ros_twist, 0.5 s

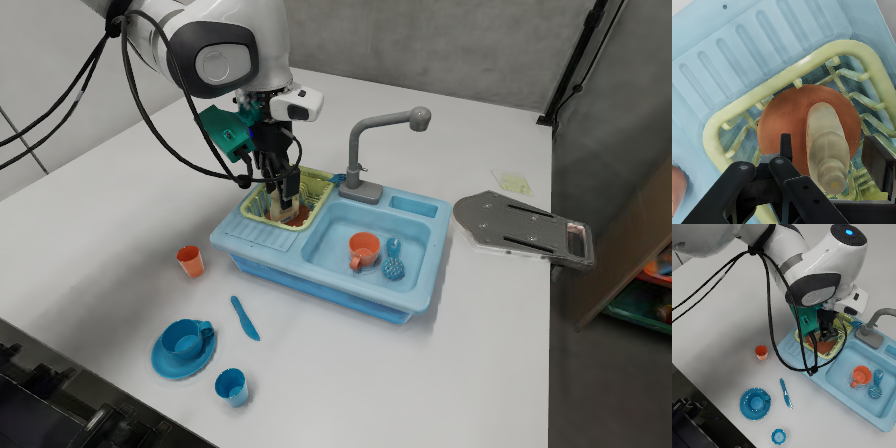R 627 -73 120, -4 0 -100, 52 86 -2, 56. Camera 205 -375 545, 65 28 -70, 39 -92 0

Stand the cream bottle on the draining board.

twist: {linear: {x: 0.000, y: 0.000, z: 0.003}, angular: {x: 0.01, y: -0.01, z: 0.00}}
gripper: {position: 0.052}
